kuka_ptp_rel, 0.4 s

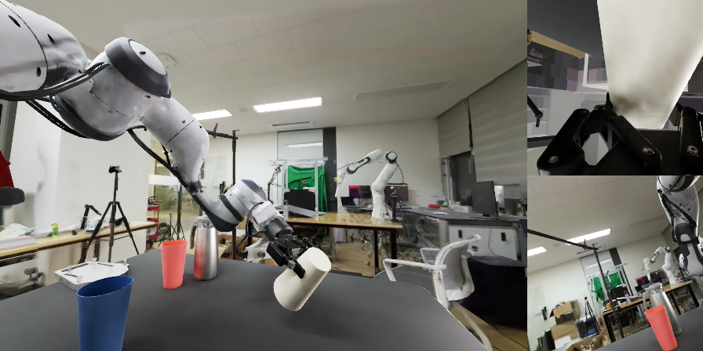R joints 28 57 -39 -91 -22 105 125, 547 -236 157, -49 -76 -44, 85 -52 -5, 65. Camera 82 -324 340, 91 42 8, 42 -91 1

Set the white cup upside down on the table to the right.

PTP_REL {A1 0.95, A2 4.71, A3 -1.16, A4 2.12, A5 -2.36, A6 -3.08, A7 1.58}
GRIP(25.6)
